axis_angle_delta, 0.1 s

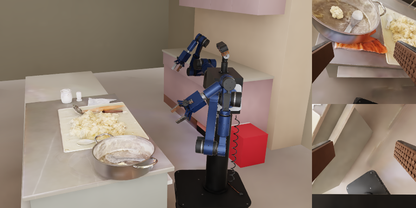R 251 -504 219, 56 2 -83, -53 -76 -37, 75. L 327 525 226, 79 -1 -61, 28 -88 38, 75. Base. Camera 443 2071 863, -1 -94 -34, -100 1 0

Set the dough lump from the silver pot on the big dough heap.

right position: 0.0 0.0 0.0; rotation: -0.11 -0.34 0.93 0.1
left position: 0.0 0.0 0.0
base: 0.9 -0.4 -0.9
